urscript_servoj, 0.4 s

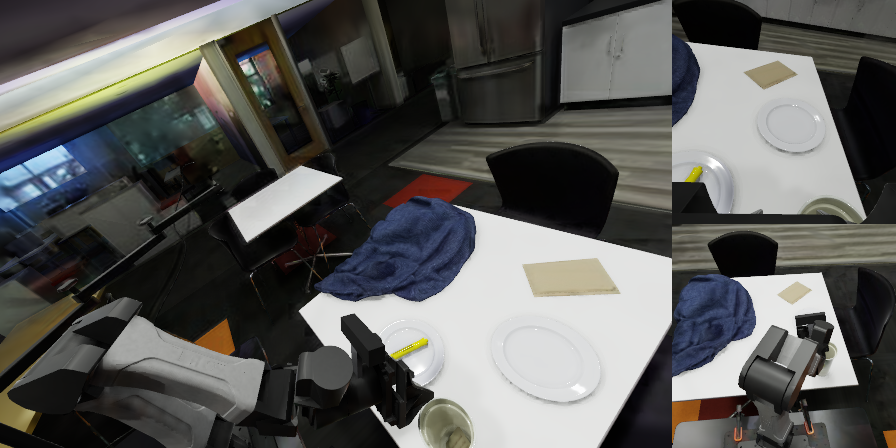R joints -34 89 30 30 -22 -22, 342 -170 188, 88 -14 -46, -7 -98 16, 46. Camera 260 -397 692, 29 81 -50, 76 -52 -39
servoj([-0.5857, 1.5560, 0.5152, 0.5243, -0.3796, -0.3915])
rq_move(97)

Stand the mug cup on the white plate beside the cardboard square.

servoj([-0.5534, 1.6526, 0.5251, 0.5070, -0.2975, -0.4452])
rq_move(103)
